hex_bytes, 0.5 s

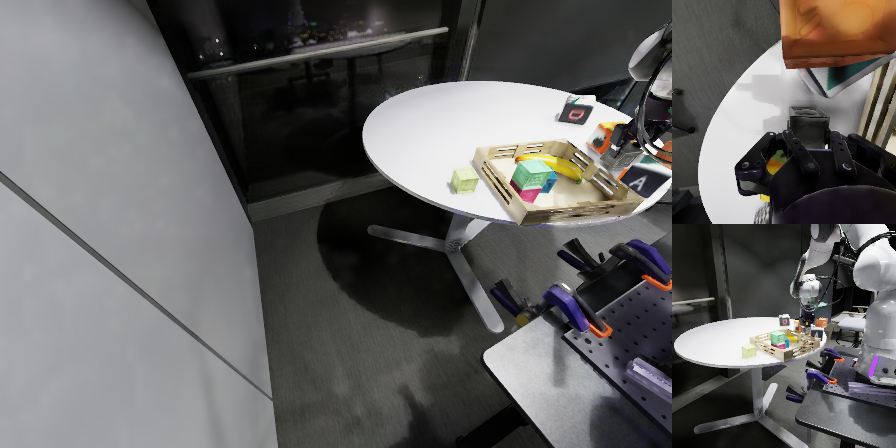R 814 501 703, 0 100 -1, -100 0 -6, 48. Camera 543, -6 72 69, 100 8 0

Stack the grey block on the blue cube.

8D5B5442E8017FD4B8E6D
